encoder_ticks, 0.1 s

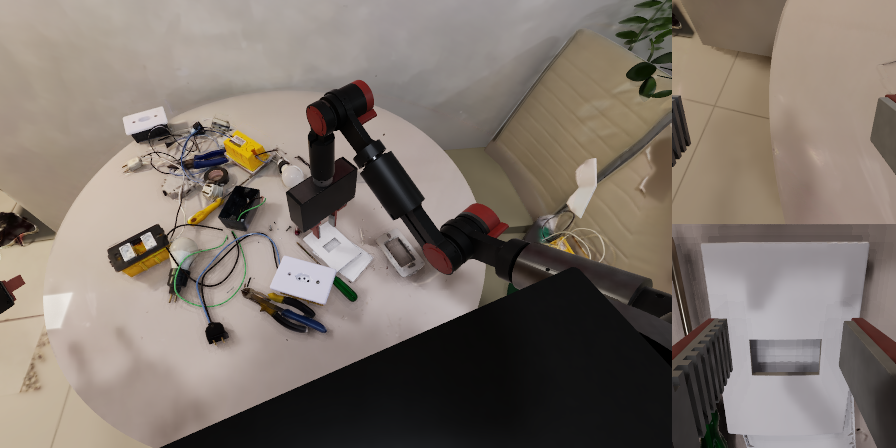R joints 148 -101 -103 -59 6 117 -1, 493 -157 61, 1 0 -100, 34 -94 0, 40. L joints -91 -81 96 -132 -3 83 -11, 541 448 131, 76 -1 -65, -1 -100 1, 70. Torso joints 554. Base. Head -22 55. Camera 104 -25 658, 53 -22 -82, -38 -93 0
3735,898,875,1372,2117,3384,2042,40,1018,1131,3138,542,2017,2991,1928,70,554,0,0,2048,1798,2673

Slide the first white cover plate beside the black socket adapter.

3712,905,871,1345,2120,3367,2038,44,1018,1131,3138,542,2017,2991,1928,70,554,0,0,2048,1798,2671
